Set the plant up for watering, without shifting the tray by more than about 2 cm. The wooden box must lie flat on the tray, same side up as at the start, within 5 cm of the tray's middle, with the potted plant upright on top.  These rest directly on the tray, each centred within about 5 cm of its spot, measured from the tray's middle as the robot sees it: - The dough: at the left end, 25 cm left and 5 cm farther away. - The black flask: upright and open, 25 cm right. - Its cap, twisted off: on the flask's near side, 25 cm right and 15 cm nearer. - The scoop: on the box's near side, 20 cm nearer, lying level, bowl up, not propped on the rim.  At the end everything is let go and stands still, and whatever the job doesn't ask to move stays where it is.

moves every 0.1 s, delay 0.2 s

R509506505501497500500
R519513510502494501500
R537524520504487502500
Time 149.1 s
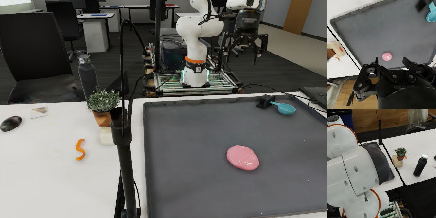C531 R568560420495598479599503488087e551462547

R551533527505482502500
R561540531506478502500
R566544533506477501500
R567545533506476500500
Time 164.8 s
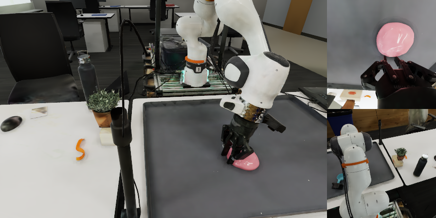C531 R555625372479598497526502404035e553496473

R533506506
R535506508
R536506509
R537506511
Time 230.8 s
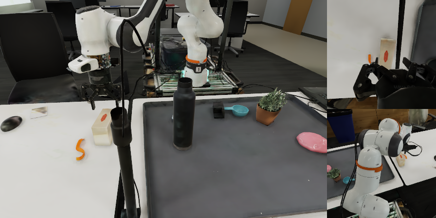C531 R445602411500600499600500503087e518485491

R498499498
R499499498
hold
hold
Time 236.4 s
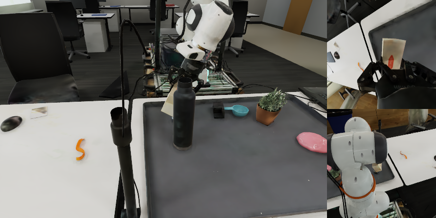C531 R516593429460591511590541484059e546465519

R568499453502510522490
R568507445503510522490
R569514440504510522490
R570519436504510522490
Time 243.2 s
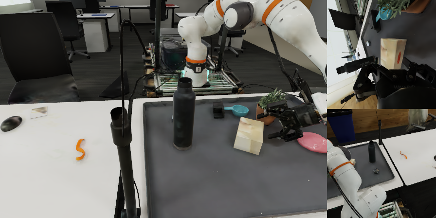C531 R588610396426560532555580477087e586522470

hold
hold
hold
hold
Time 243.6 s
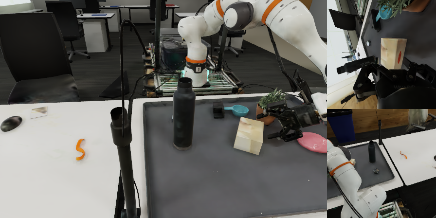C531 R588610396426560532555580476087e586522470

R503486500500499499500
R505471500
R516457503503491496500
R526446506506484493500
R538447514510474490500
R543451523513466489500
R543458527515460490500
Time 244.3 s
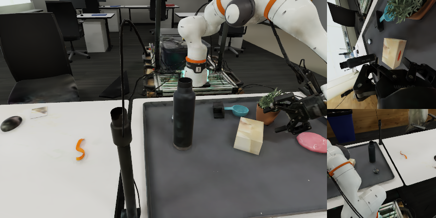C531 R594601396427562528561578485087e587517472

R540465528514456492500
R536470529514455495500
R534473530514454497500
R531476532514453499500
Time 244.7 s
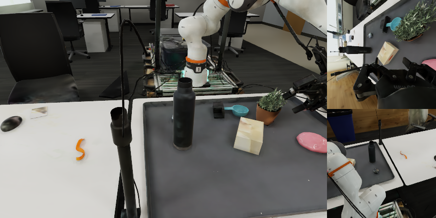C531 R610589403427567513568570521087e588503480

R530479534514453501500
R526483538513453504500
R524487541513453506500
R518497546512453509500
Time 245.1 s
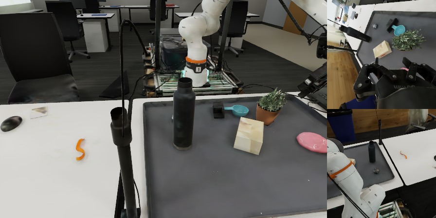C531 R622583413428569493552561560087e588492489

R513505550512453511500
R506515548511454514500
R502523545511454516500
R497530539511455519500
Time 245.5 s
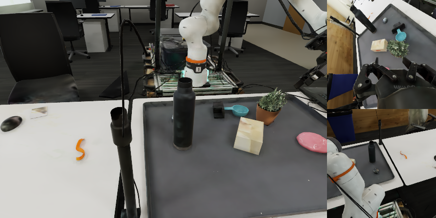C531 R631583427429565474516551584087e587485498

R495535535511456520500
R493540530511458523500
R494544527511459524500
R495549524511462526500
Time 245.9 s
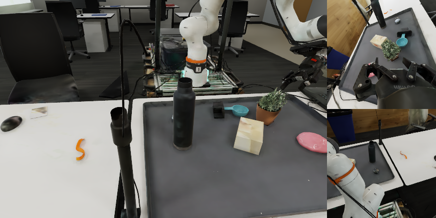C531 R630593439431556453471538588087e588482503

R496554522512464528500
R498548518510470524500
R499540513507476521500
R501522506503484513500
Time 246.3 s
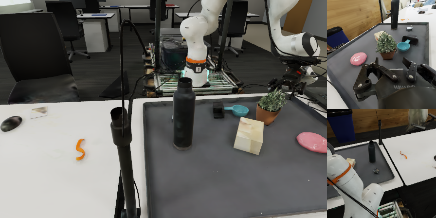C531 R627608447437544436435513574087e593486502

R503508501501489507500
R505499499500493502500
R506495498500494500500
R507494498499495499500
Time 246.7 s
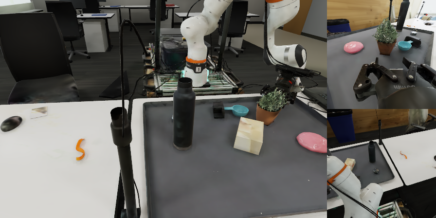C531 R626617450439538430424499566087e599492500

R507494499499495499500
R505495500499496499500
R503496502500497499500
R501497503
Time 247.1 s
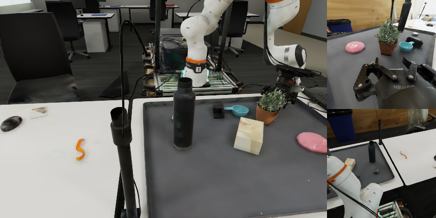C531 R627616449441537429423499564087e599492501

R499498502
R499500501
R499501500
R499503500
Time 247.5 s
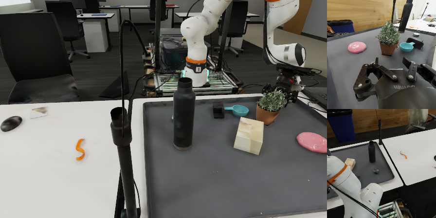C531 R627615449442537427422500562087e598491501

R500503500
R500503500
R500503499
R500502499
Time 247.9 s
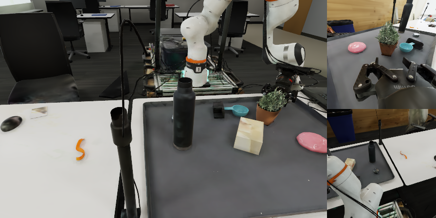C531 R627615449443537427421499562087e598491501

hold
hold
hold
R493505491
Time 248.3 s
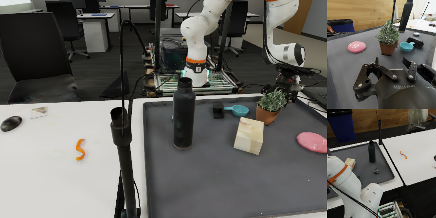C531 R627615449443538427421499562087e598491501

R486510483
R477514474
R471517468
R470517467
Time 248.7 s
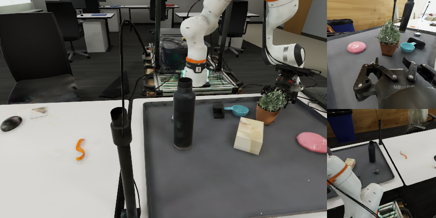C531 R626616447443538427421500561087e597491500

R472516469
R477513474
R481510478
R485506481
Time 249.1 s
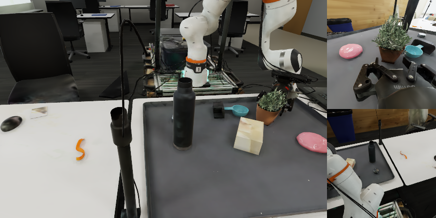C531 R617620436443538428421499562087e594491496

R486503482
R491502488
R494502493
R498501498
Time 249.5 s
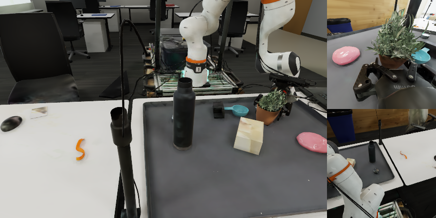C531 R612621430443538428422499562087e592491494

hold
hold
R500500500499500500460
R500500500499500500460
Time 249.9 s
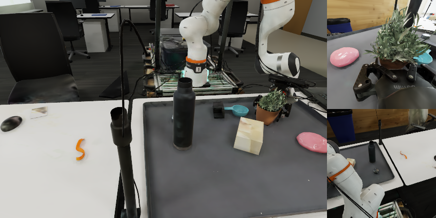C531 R611621429442538428422499562087e591492493

R500500500499500500460
R501500500499500500460
R501500500499500500460
R501500500499500500460
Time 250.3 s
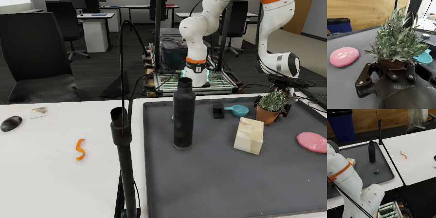C531 R611621429442538428422499562075e591492493

hold
hold
hold
hold
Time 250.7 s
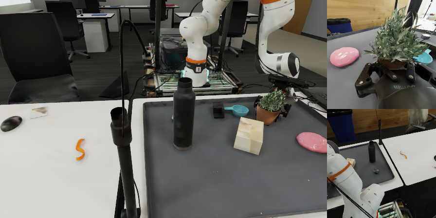C531 R611621429443538427421499562075e592491494

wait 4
R499488499
R498476498
R489463489500504500490
R479452481501507500490
R461445470502511501490
R448443462503514502490
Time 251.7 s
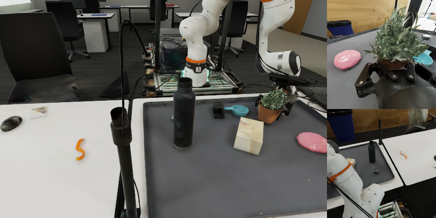C531 R611618427443537427422502563075e590489495

R441454459504515502490
R441468460505515501490
R443483456505515500490
R444494450505515500490
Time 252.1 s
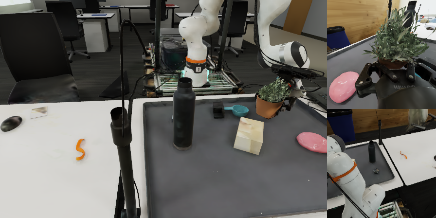C531 R599603414434535434430503572075e582483496

R452502455505513500490
R461509460505511500490
R476517475505508501490
R489522486505505501490
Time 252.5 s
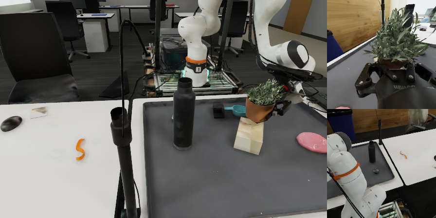C531 R582599400426536443440504580075e577483492

R497521494505503501490
R500518497505502501490
R500514498504502500490
R499512498503502500490
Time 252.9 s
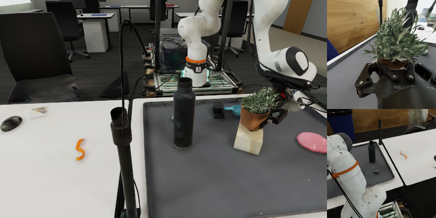C531 R578604396424536447444502583075e577487488

R499508501503501500490
R498506503
R498504502502502500514
R498503502502502500512
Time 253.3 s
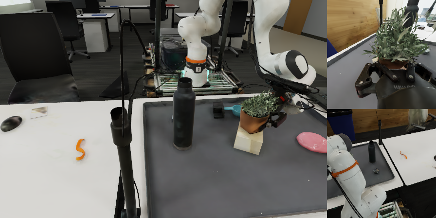C531 R578607396423537447444501583075e578488486

R498503502502502500512
R498503502502502500507
R498503502
R498503502
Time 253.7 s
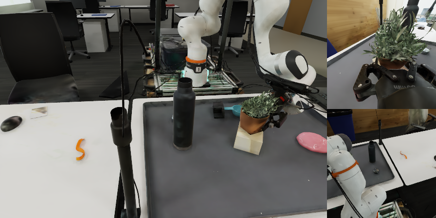C531 R578607396423537447444501583087e578489486

R498503502
R498503502
R498503501
R499502501
hold
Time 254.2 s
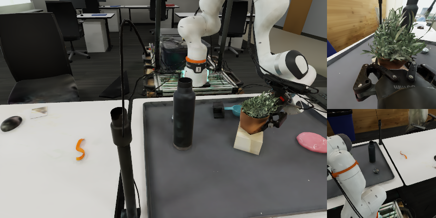C531 R578607396423537448445501583087e578489486

hold
hold
hold
hold
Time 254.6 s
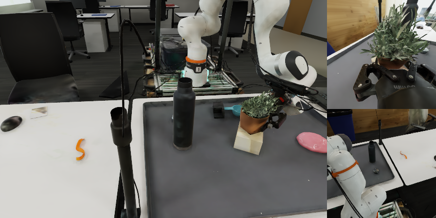C531 R577608397423538449445500584087e578489486

hold
R506497505
R513496509
R520495513
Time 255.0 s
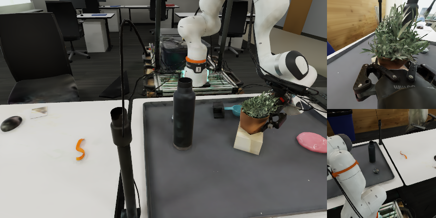C531 R578608397423538449445499584087e578489486

R525493515
R530489518
R533486521
R534480521
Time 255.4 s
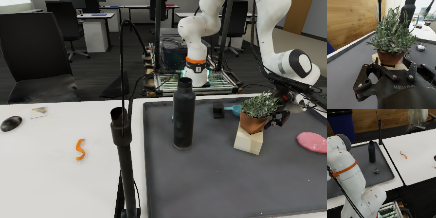C531 R583607400423539450445499584087e579489487

R533475521
R529472519
R525470517
R515476511
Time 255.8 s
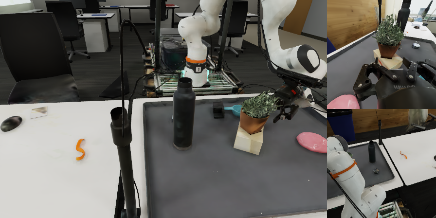C531 R593604407422539450446499584087e582488489

R506483506
R500489502
R497492501
R497493501
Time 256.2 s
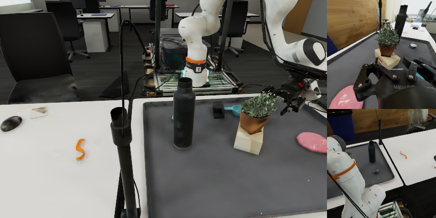C531 R599599410423539450445499584087e583487492

R497493501
R498493501
R498494502
R498496502
R499498503
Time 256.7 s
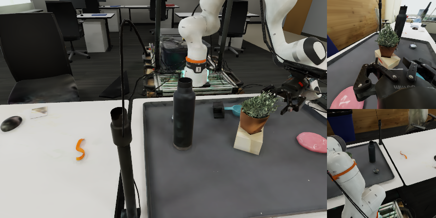C531 R599598410422538450446499584087e583486493

R500500502
hold
hold
hold
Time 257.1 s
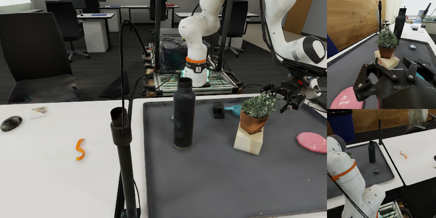C531 R598597410422537449445499584087e583485494

R500502499
R500502499
R501502499
R501502499
R501502499
R501502499
R501502499
R501502499
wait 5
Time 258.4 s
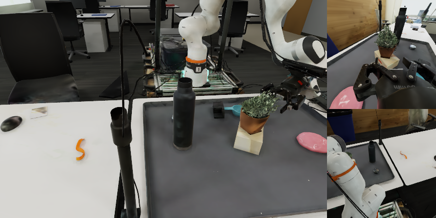C531 R598597410423538449445499583087e583485494

hold
hold
hold
hold
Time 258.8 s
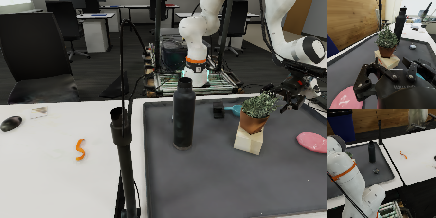C531 R598597410423538449445499583087e583485494

done
